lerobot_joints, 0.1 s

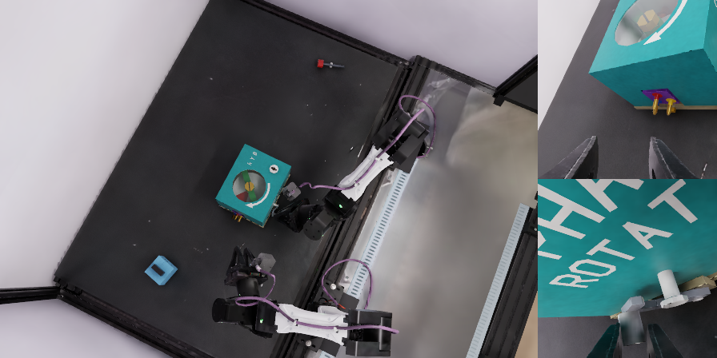R joints 73 113 60 5 39 89, 237 95 46, 75 30 -59, -22 -73 -65, 13. L joints 20 68 34 -20 63 92, 283 244 159, 55 -75 -37, -75 -25 -62, 27. Camera 192 275 1369, 9 -20 -98, -90 -43 0
{"right_j1.pos": 72.8, "right_j2.pos": 113.2, "right_j3.pos": 59.8, "right_j4.pos": 4.6, "right_j5.pos": 38.7, "right_j6.pos": 89.2, "right_grip.pos": 15, "left_j1.pos": 19.7, "left_j2.pos": 67.6, "left_j3.pos": 34.3, "left_j4.pos": -20.3, "left_j5.pos": 62.5, "left_j6.pos": 92.2, "left_grip.pos": 31}

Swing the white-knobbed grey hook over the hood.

{"right_j1.pos": 72.8, "right_j2.pos": 112.6, "right_j3.pos": 59.6, "right_j4.pos": 4.2, "right_j5.pos": 39.2, "right_j6.pos": 89.5, "right_grip.pos": 7, "left_j1.pos": 19.7, "left_j2.pos": 67.6, "left_j3.pos": 34.3, "left_j4.pos": -20.3, "left_j5.pos": 62.5, "left_j6.pos": 92.2, "left_grip.pos": 30}
